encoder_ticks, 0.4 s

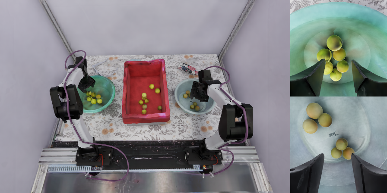R joints 2 89 58 -36 7 18, 324 -305 89, 41 -11 -91, -30 -95 -2, 54. L joints 8 113 87 -48 -15 -41, 407 390 87, 25 30 -92, 79 -61 1, 49. Camera -167 17 956, 50 0 -86, -1 -100 -1
2067,3063,2708,1644,2126,2251,54,2143,3328,3039,1504,1873,1578,49

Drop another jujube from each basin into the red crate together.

2052,3090,2688,1682,2124,2234,54,2158,3358,3035,1534,1852,1579,50
